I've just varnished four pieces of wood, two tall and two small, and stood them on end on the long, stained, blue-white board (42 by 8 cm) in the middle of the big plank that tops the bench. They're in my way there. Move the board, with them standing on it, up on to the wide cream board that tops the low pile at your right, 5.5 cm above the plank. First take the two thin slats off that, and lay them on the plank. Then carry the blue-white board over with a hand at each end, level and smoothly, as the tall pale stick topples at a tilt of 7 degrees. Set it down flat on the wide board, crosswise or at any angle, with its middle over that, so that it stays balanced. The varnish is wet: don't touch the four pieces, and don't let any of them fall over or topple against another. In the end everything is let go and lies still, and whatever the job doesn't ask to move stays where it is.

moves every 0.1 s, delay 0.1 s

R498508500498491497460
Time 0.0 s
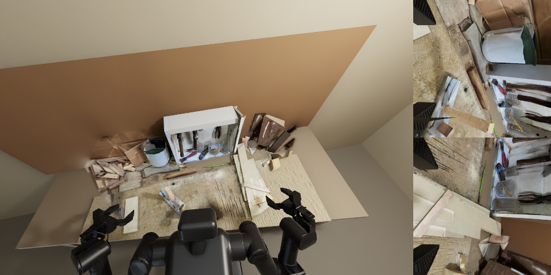C551 R594746344465558574590500543108e583760246 L371752326527559576595497468108e390753219

R495516500497482494460
R495521499496477493460
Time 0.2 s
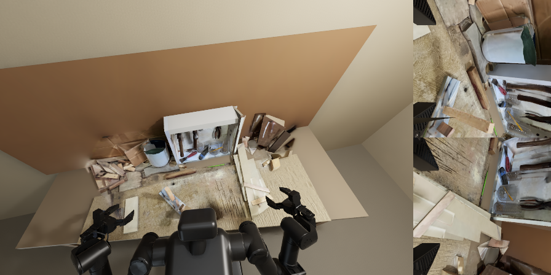C551 R593747344461560570586497551099e584759246 L371752326527559576595497468108e390753219

R495522498495477493466e520477484
R495523498495477493484e525471484
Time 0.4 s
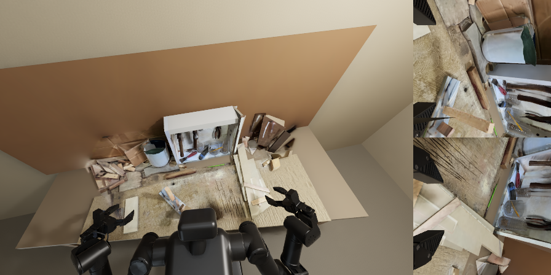C551 R591751344453563562576493565070e586757244 L371752326527559576595497468108e390753219

R496524497494477493493
R496524498494477493500
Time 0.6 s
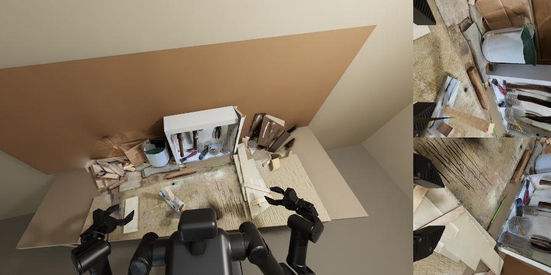C551 R590755344448568552564491576060e591751242 L371752326527559576595497468108e390753219

R495522499495476493500e528471503
R495522499495476493500e530467504
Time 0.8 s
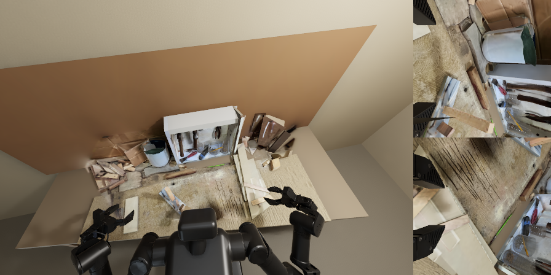C551 R589759344444572540549490586059e596747243 L371752326527559576595497468108e390753219

R497524497494477492500
R496524497494476492500
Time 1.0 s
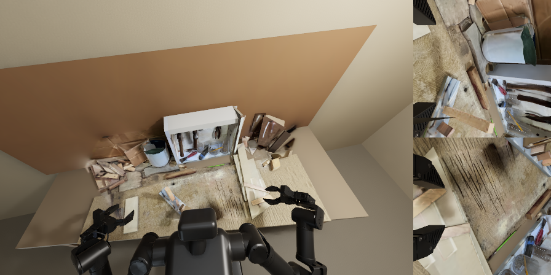C551 R588763344442576529533490594059e602741245 L371752326527559576595497468108e390753219

R496523499495476492500e526470520
R497522500495476492500e527465522
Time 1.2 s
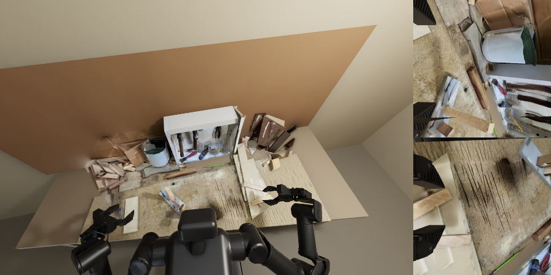C551 R587768343443580517516491598059e606737249 L371752326527559576595497468108e390753219

R498524498494476492500
R499523498494477492500
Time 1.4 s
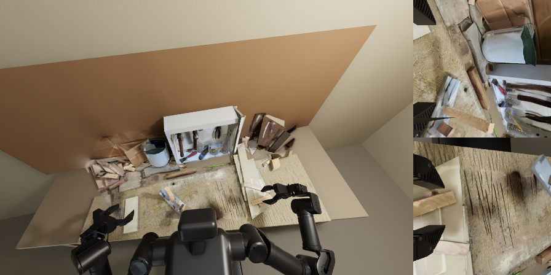C551 R587772344446584505498493600059e611730254 L371752326527559576595497468108e390753219

R499522499495477492500e518468534
R499522501497485495500e514469525
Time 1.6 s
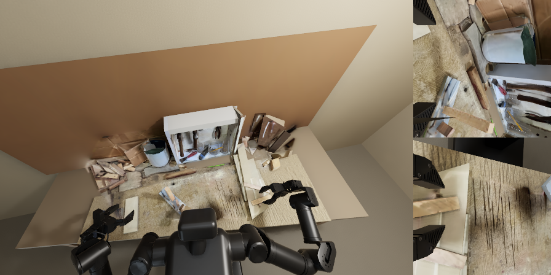C551 R586776343451587494481497598059e614725260 L371752326527559576595497468108e390753219

R500524500497493497500
R501516497497498499500
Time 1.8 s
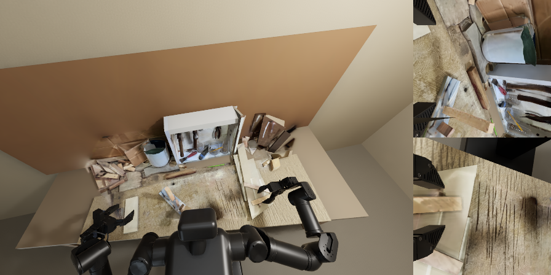C551 R586780344455588489473498596059e617720265 L371752326527559576595497468108e390753219

R501506498
hold
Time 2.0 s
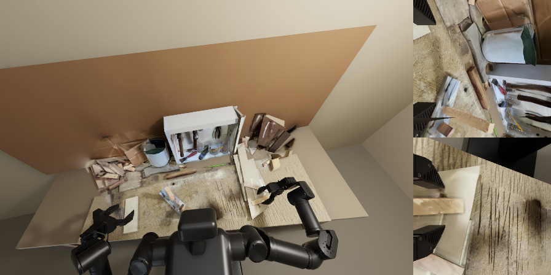C551 R586783344456589487471500596059e617719266 L371752326527559576595497468108e390753219

hold
hold
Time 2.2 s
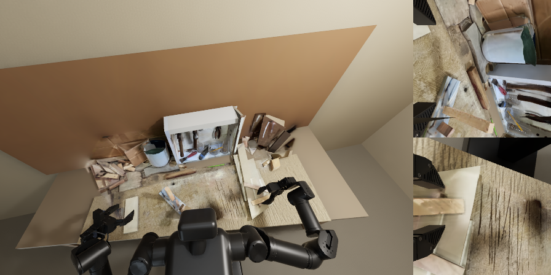C551 R586783344455589487471500596059e617719266 L371752326527559576595497468108e390753219

hold
R501508500
R501516500
R502521499
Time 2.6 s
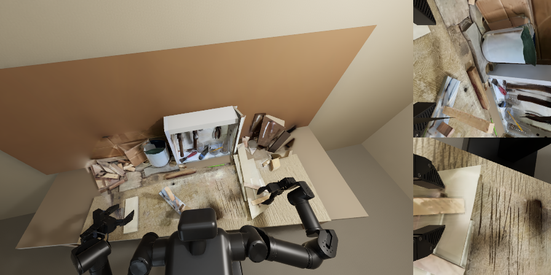C551 R586785344455588487471500596059e617719267 L371752326527559576595497468108e390753219

R502521498e502495505
R502517499e502495504
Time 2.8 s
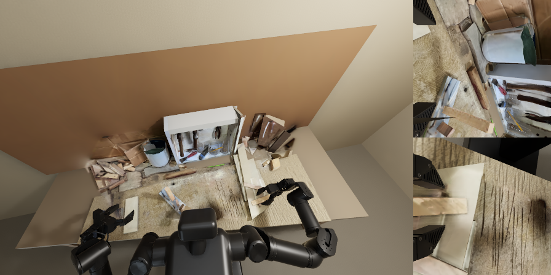C551 R586789344455588487471500596059e617718267 L371752326527559576595497468108e390753219

R502513498
R501507499
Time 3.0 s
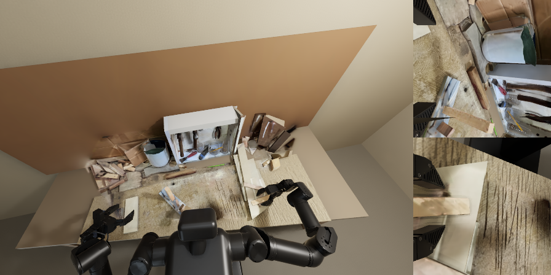C551 R587792344455588486471500596059e618717268 L371752326527559576595497468108e390753219

R501502500
hold
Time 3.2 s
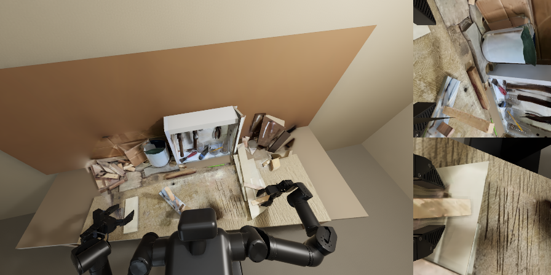C551 R587793343455588486471501596059e618717269 L371752326527559576595497468108e390753219

hold
R500500501501500500460
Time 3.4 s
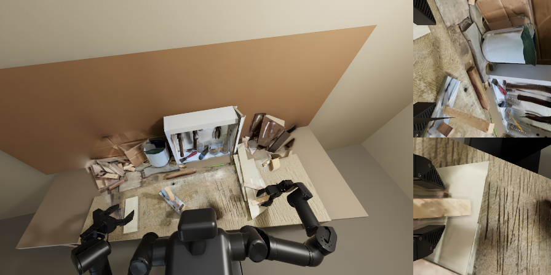C551 R587793343455588486471501596059e618717269 L371752326527559576595497468108e390753219

R500500501501500500460
R500500500500500500460
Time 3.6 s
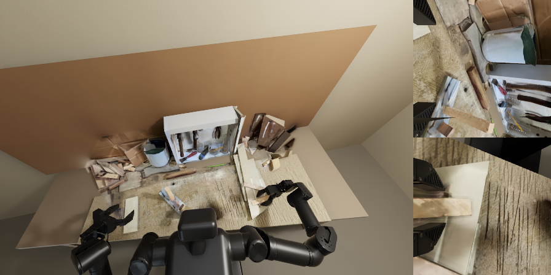C551 R587793343455588486471500596042e618717269 L371752326527559576595497468108e390753219

R500499500500500500468
R500499500500500500470
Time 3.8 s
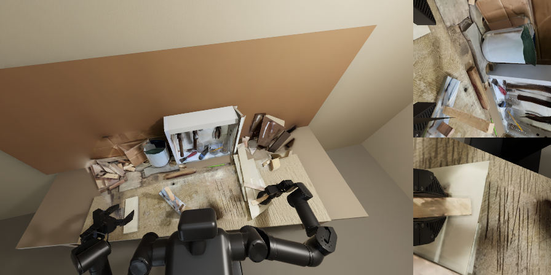C551 R587793343455588486471500596032e618717269 L371752326527559576595497468108e390753219

R500500500500500500470
R500500500500500500470
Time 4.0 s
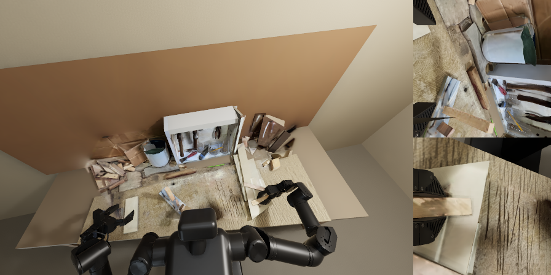C551 R587793344455588487471500596032e618717269 L371752326527559576595497468108e390753219

R502490501
R504481502
R510480507501508500490
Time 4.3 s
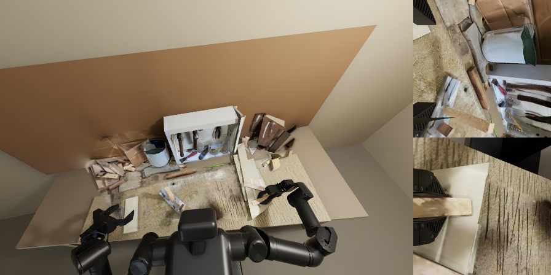C551 R588791343456588486471501596032e617718268 L371752326527559576595497468108e390753219

R516485511501516500490
R520492511501522500490
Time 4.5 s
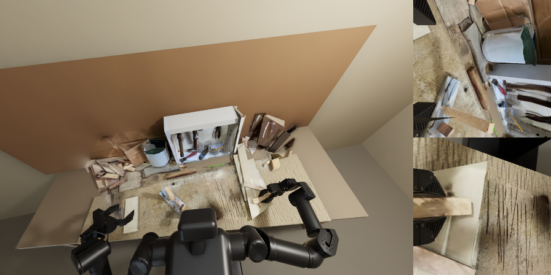C551 R590787345455588490479500598032e617718266 L371752326527559576595497468108e390753219

R520496511500525500490
R520498510500526500490
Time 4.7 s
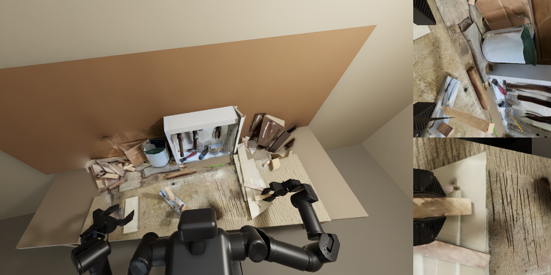C551 R594786348454589498495500600032e616720263 L371752326527559576595497468108e390753219

R520499511501526500490e496500483
R520499510501526500490e496499484
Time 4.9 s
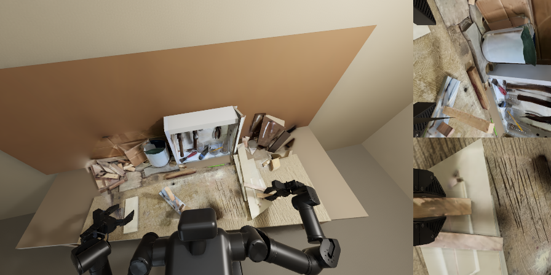C551 R598786351454588507515500599032e616721259 L371752326527559576595497468108e390753219

R521500508499526500490
R520500509500526500490
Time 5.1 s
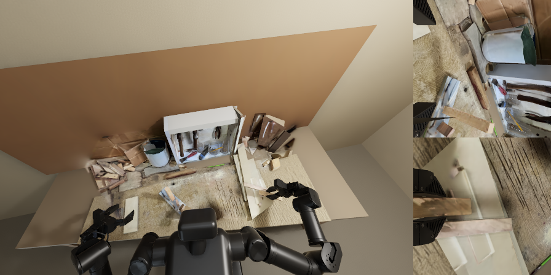C551 R603786353456589516534500594032e615721256 L371752326527559576595497468108e390753219

R520499511500526500490
R519498511500526501490
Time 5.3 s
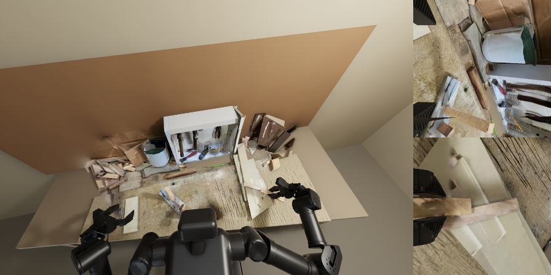C551 R607786355460589524551500586032e614722254 L371752326527559576595497468108e390753219

R519498512501525500490
R520498511501525500490
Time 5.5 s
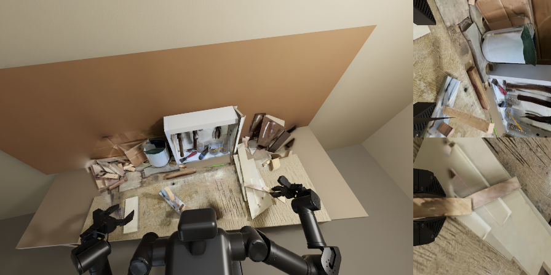C551 R613786358467589532570500571032e613724253 L371752326527559576595497468108e390753219

R519498512501526500490
R519498512501526500490
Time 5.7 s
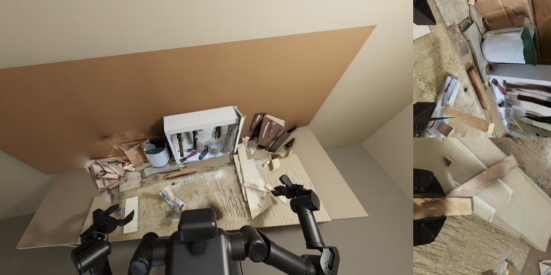C551 R616786360472589537580500561032e613725253 L371752326527559576595497468108e390753219

R518499512500525500490
R520505514501517501490
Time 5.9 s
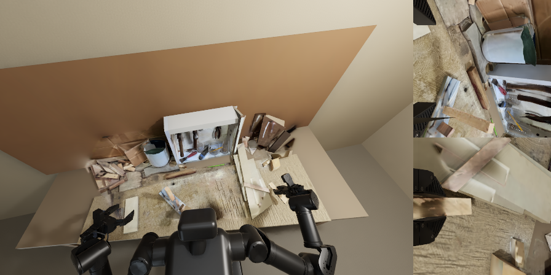C551 R621786362480589542590500544032e612728255 L371752326527559576595497468108e390753219

R520511516501508501490
R517529509500503500490
